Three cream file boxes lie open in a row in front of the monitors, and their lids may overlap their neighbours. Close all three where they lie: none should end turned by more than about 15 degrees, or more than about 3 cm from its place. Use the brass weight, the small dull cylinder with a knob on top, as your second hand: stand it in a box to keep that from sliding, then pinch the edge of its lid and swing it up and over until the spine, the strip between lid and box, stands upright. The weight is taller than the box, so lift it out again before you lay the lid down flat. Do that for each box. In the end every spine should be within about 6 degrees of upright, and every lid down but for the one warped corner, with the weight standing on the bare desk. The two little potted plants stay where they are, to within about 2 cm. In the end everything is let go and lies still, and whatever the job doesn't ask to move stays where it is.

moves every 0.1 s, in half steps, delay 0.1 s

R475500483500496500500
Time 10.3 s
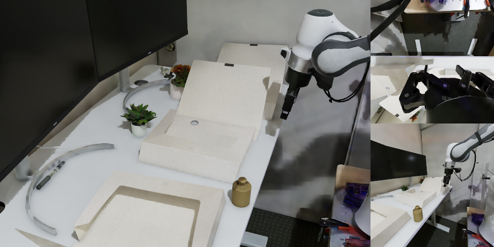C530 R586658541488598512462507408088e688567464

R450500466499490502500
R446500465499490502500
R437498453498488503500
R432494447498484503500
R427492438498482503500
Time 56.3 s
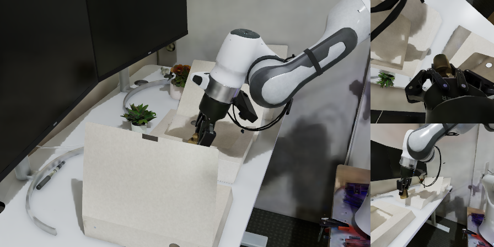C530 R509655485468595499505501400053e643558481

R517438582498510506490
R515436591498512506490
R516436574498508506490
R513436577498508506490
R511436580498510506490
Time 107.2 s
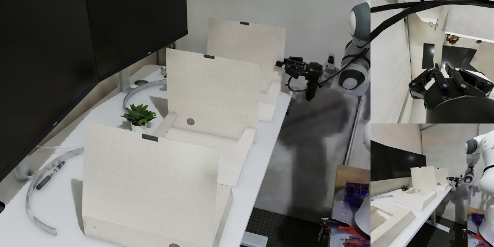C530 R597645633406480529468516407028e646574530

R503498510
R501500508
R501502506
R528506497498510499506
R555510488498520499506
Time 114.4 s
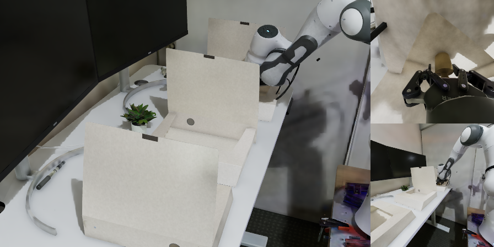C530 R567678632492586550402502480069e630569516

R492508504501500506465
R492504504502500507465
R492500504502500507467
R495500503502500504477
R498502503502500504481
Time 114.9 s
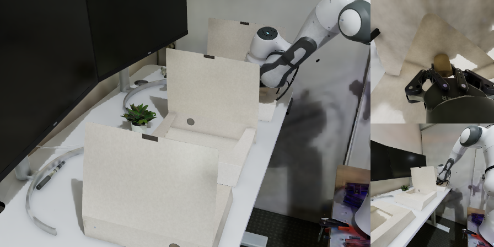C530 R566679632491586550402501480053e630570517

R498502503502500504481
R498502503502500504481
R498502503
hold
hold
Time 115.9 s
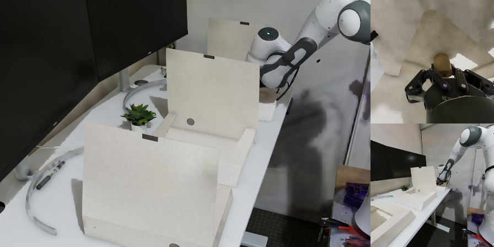C530 R566679632490585551402500480053e630569517

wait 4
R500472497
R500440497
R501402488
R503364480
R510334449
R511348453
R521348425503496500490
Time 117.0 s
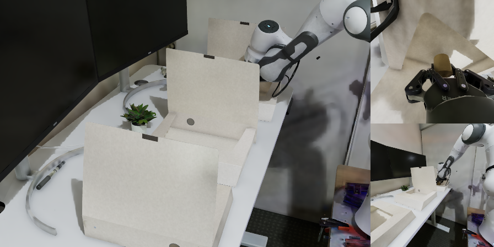C530 R565670630489586551402499481053e632567513

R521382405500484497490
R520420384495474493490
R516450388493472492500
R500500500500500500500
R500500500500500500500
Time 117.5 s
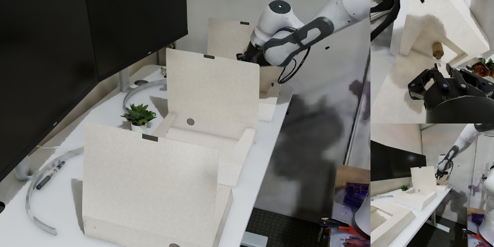C530 R564650619483583552404498472033e640560499

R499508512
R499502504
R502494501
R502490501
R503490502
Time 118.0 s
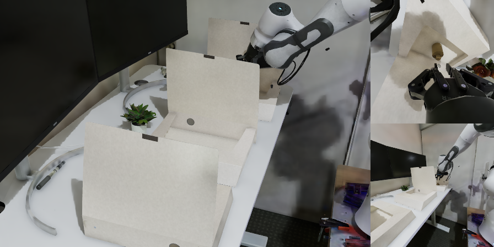C530 R564652620483583553404497473033e640560499

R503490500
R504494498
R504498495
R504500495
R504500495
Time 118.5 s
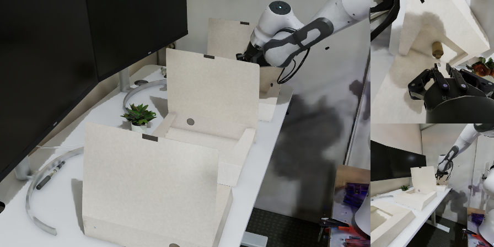C530 R564651621483583553404498473033e640560499

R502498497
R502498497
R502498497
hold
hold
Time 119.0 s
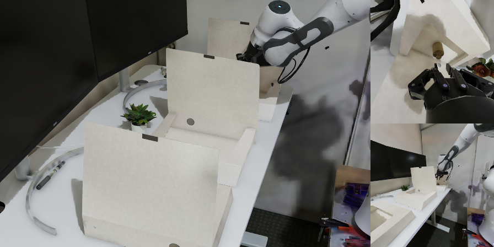C530 R564651620484583553404498472033e640560499

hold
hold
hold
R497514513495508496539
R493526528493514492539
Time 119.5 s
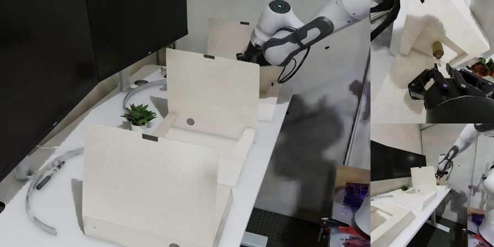C530 R564651620484584552404498473035e640560499

R488546539495514493536
R480562548498510496527
R479584550501506498518
R482592549501504498510
R483578548
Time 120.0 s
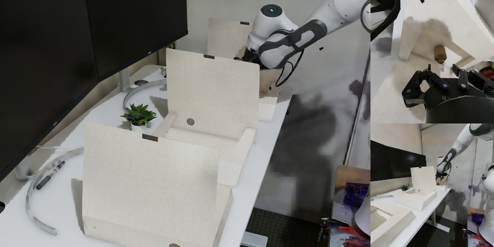C530 R564660623490587549403501477071e637562505

R485568542506502502500
R486558537508502503500
R487550530506502505500
R487540526505502504500
R487534523505502504500
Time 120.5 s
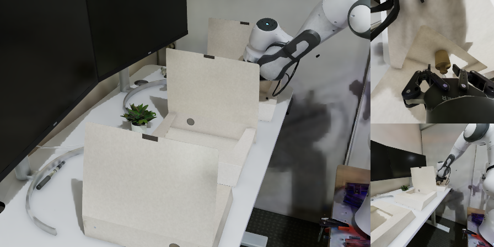C530 R564671626491587549402502478072e633566512

R487528520506502502500
R487526520506500502500
R488526519506500502500
R486526517506500502500
R486526517505500504500
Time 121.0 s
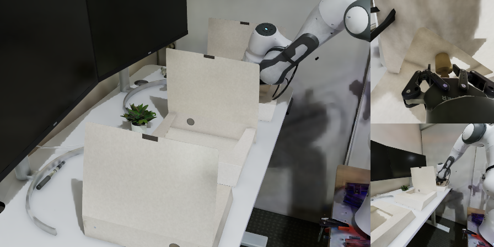C530 R564676627491587548402502478072e631568514

R486522517505500504500
R486518517505500504462
R488512516508502503462
R488508516508502503464
R489508514506502502474
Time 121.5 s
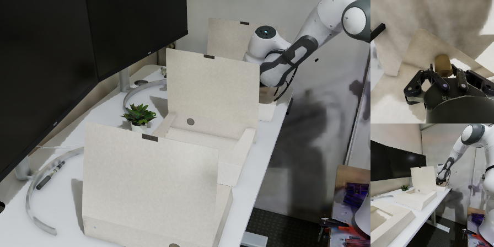C530 R563678627490587549402501478056e631568515

R495512516504502501481
R495510516504500501481
R494510513502500501481
R496512512
R494512511
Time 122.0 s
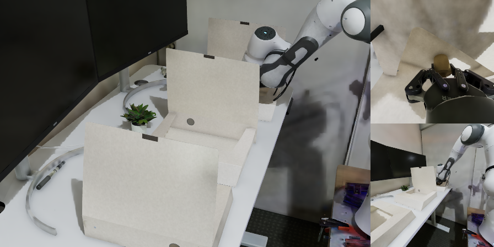C530 R563678628490586550402501479052e630568515

R495512509
R495512506
R495512503
R495512503
R495512503
R495512503
R495512503
R495512503
R495510503
R495512503
R495480503
R495450503
R497412498
R497374490
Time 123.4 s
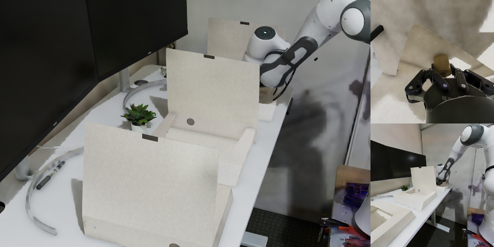C530 R563677629491586550402501480052e630568515

R501342460
R502354458506496502490
R509350431506494502490
R510378409504488501490
R510396393503482502490
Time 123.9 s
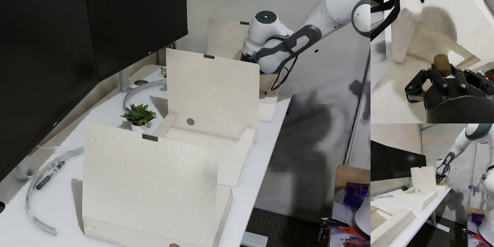C530 R562664626491586550402501480052e634565509

R507410384503478502490
R509424405503480502490
R503432403504476501490
R497440401506470502490
R488442392505464504490
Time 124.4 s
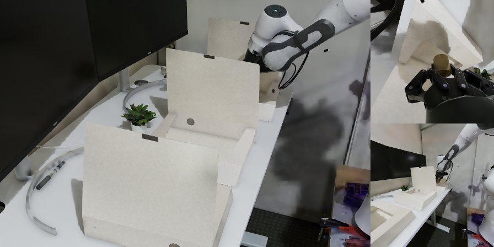C530 R563656611487587547404502470052e641560496

R490444413506472505490
R488442412508470506490
R489442410509468507490
R487442400508462509490
R491442421508470509490
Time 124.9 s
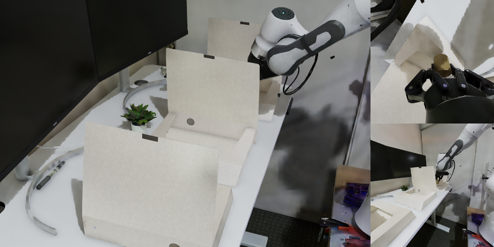C530 R560656594479588543412502452052e647558486

R493446418508470509490
R491450414508468509490
R487456403508464509490
R488454425507472511490
R491478437507476511490
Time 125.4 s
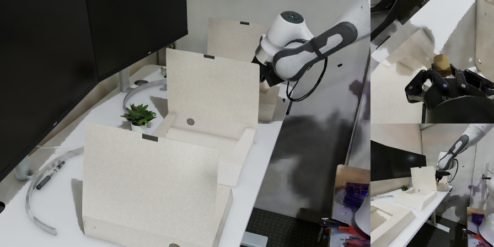C530 R558656579472588538422502437052e653557480

R493500451507480511490
R492524455507480511490
R493512467507486511490
R489520481507490511490
R488522496507494511490
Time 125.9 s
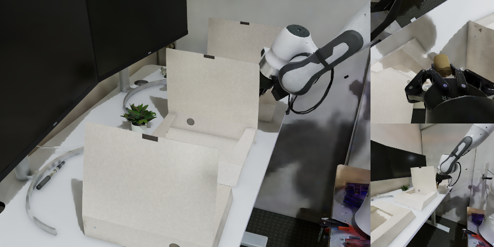C530 R558665569468588534429501430052e655557480

R486526504508494509490
R487514507508494509490
R485508509508496509490
R484498510508496509490
R484490510509496507490
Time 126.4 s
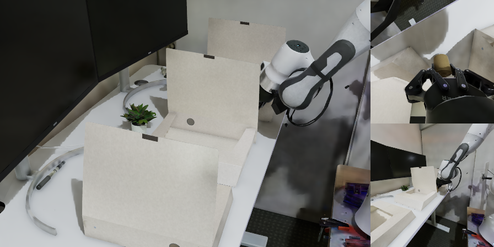C530 R558677568467588533430500429052e649557485

R487480510509498507490
R490482510508498509490
R492488507507500508490
R493494505505500507490
R495498503505500504490
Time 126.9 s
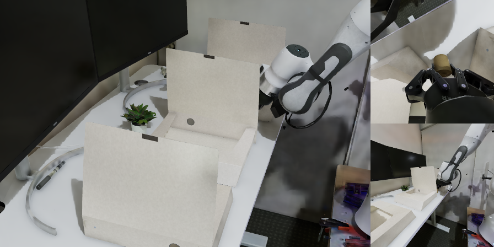C530 R557678569465587535431501428052e647558487

R496504502
R497508500
R497510500
R498510499
R500510497
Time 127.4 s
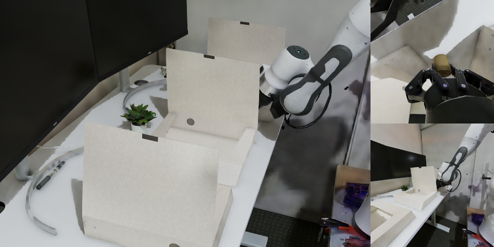C530 R556678570464586536431501428052e646558488

R502510497
R502510497
R502510497
R502510497
R502510497
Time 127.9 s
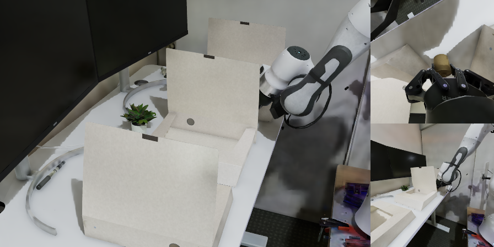C530 R556678570463585537431501428052e646558488

R504510495
R504510495500500500517
R504510495500500500517
R504510495498500499517
R501504496500500500509
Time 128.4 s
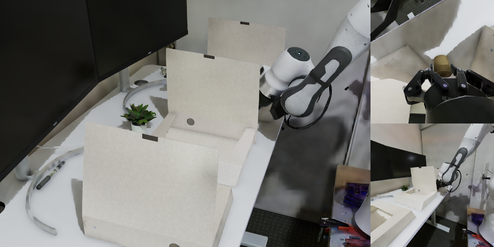C530 R556679570463585537431501428060e645558488

R500494497
R498488499
R500488500
R503490500
R503490500
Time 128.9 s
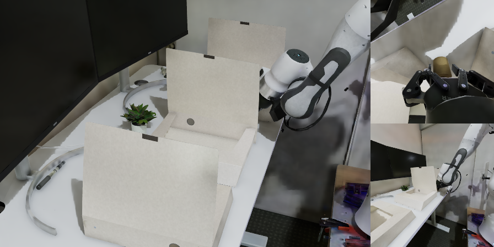C530 R556680569463586536431501428068e644558489

R503492500
R504496498
R504500498
R504468498
R506436499
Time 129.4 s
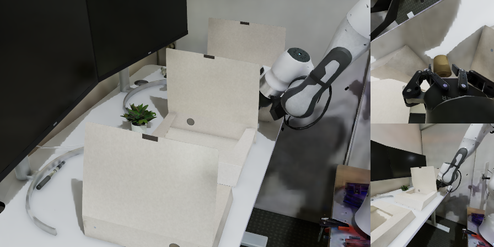C530 R556679570463585537431501428068e646558487

R508392509497502498500
R509362517
R514348534494504498490
R518350545492504497490
R521364560490506497483
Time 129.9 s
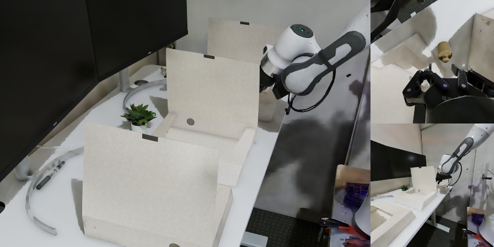C530 R559658574465585539428502431062e657557480

R522376573488508496491e513502500
R520388584488508496482e489498514
R518394593488508493490
R521396600488508493482
R518398606488508493490
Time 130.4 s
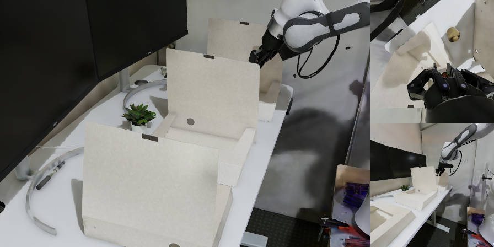C530 R567633588471588538422501437038e663558477

R515400611488510493482
R511402613486510492491
R508404616486508492482
R507406620485508493491
R503426616488504493485
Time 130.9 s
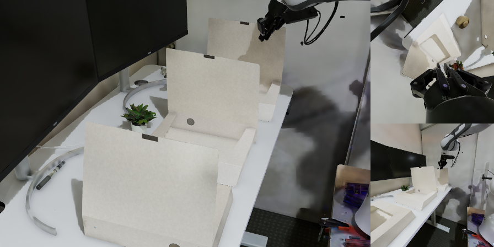C530 R575611606478590537416501446014e658557483

R499444611489502494493
R494458605491500495495
R485476580492498497500
R487484581494496498500
R490490587494494498500
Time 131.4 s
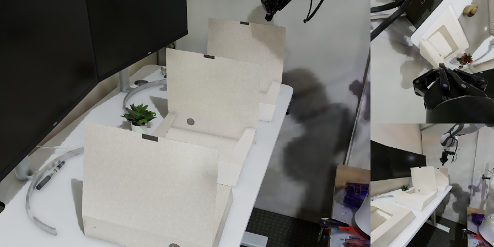C530 R581600622482592535413501451003e648559494

R497490597494494498490
R491496582496494499497
R490512584497492498498
R489526585497490498500
R490532587496490499500
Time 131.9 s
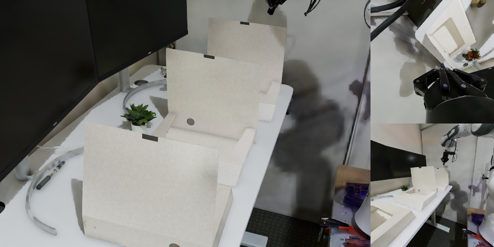C530 R585598636483593534412501453000e641562504

R490556571496492499500
R484578553498492499500
R477568533498490499500
R469572514502490501500
R470578497500490503500
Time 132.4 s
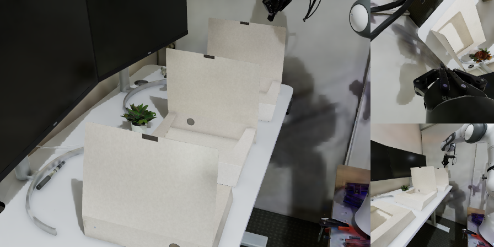C530 R588608645485593532412502453000e636565511

R463564469502490504500
R458548444499490504500
R454528426502490504500
R459514417502492504500
R459516409500494503500
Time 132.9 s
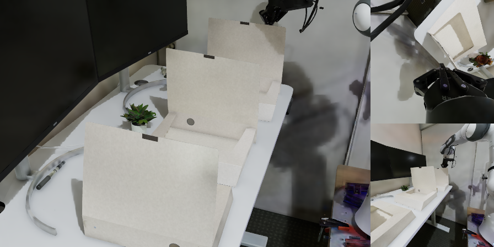C530 R584617641484593532413502451000e638563508

R460524405
R458536401
R458544398
R462542412
R465548414
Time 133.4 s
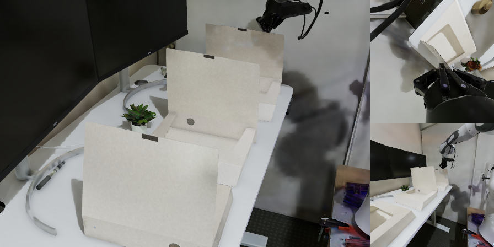C530 R579620626484594531413502450000e644560498

R467554416
R465560414
R465570414
R467576418
R469578422
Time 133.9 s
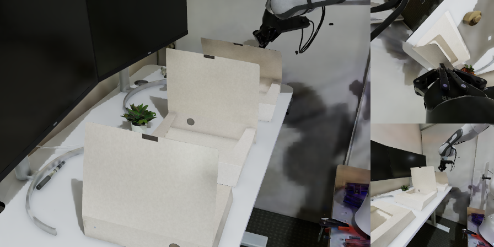C530 R575629612484594531413502450000e649558491

R472582429
R474586436
R476588440
R478592447
R479594453
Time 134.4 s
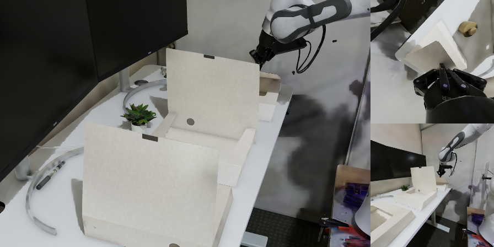C530 R571644601483593531414502450000e652557487

R480590461
R483566474
R484560482
R483554489
R482554494
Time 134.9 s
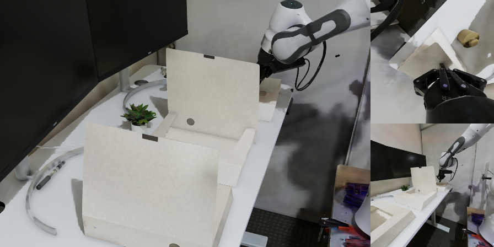C530 R571657595483593531414501449000e651557487

R481546495
R481542498
R483538499
R483534499
R483528499
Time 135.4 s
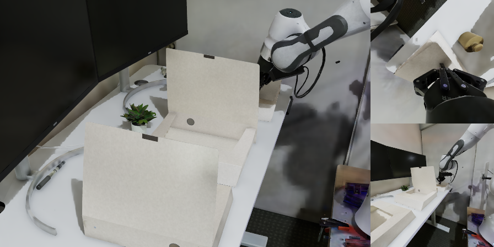C530 R570663594482593531414501449000e649558489

R484528500
R484528500
R484532500
R483530502
R483526502
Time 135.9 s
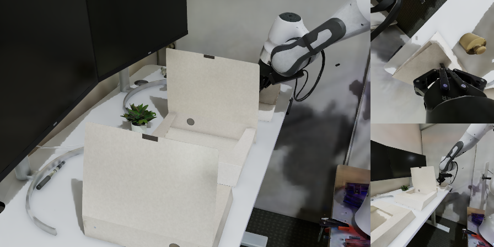C530 R570666593482593531414501449000e648558490

R483520502
R486514502
R486514502
R486514502
R487514500
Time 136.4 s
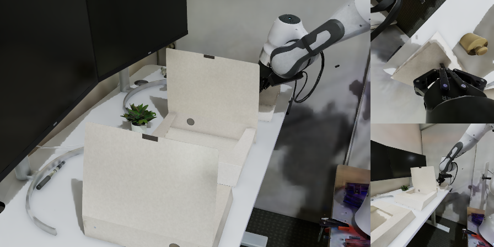C530 R570667593482593532414501449000e647558490

R492514501
R494514501
R497514500
R499514502
R499514502
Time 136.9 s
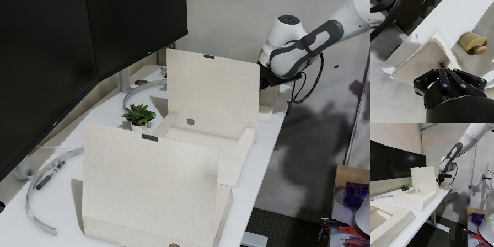C530 R568667593481593532414500449000e647558491

R499514502
R497478498
R493444492498496496500
R481402475495488493500
R471362459492480491500
R458344437491466488500
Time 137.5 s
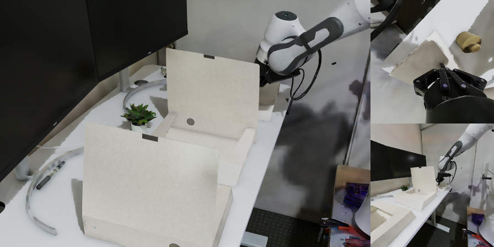C530 R566662592483594530415501447000e648558490

R450344418487456487500
R441358403484450485500
R438372398481448485500
R432380398482446484500
R431384400481446482500
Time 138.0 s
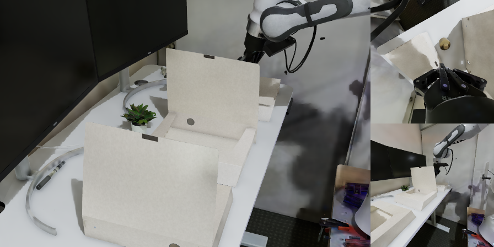C530 R555638577486597520432505427000e652557485

R431388400482446484500
R429394403481448485500
R436416407484458488500
R444434413486468492500
R462454432489478494500
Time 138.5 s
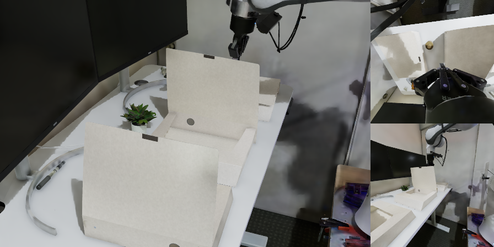C530 R543622559492599508456504410000e648557486

R471466434492486497500
R476474430493490499500
R477478423493492499500
R479480417494496501500
R480484413494498501500
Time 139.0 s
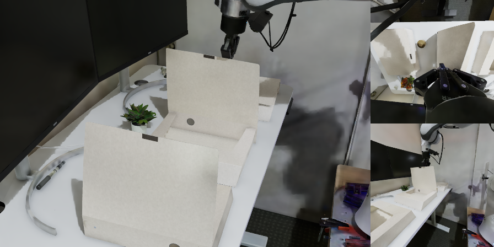C530 R536620547494600506463503407000e645558486

R480490408494498501500
R481500404494498501500
R484508401
R490508416
R489516420
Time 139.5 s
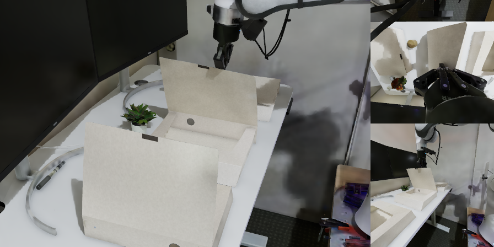C530 R530622534495600505463503407000e644558484

R486522420496500505500
R483530415496500505500
R490518431496500505500
R491526434496500505500
R489532436496500505500
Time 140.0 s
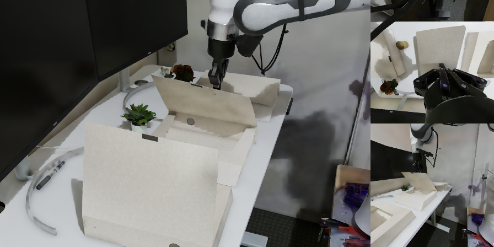C530 R525630520495600505463503407000e644558483

R486544430496500505500
R490532444496500505500
R491540447
R491546450
R489558446
